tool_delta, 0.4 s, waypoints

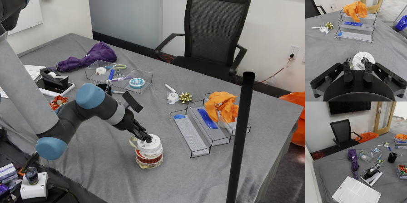R -27 733 874, 57 77 30, 47 0 -88, 42. Camera 837, 0 56 83, 100 0 0

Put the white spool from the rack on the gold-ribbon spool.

R527500468500500500499
